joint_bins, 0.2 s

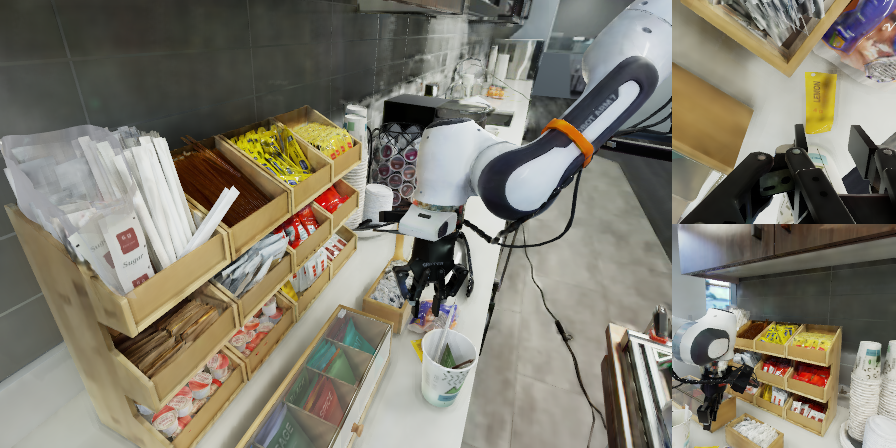R joints -75 27 75 -139 -29 139 -105, 466 53 98, -7 14 -99, -80 -60 -3, 37. Camera 362 608 571, 42 -77 -48, -87 -49 3

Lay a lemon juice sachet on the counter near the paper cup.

90 126 171 133 139 107 122 108
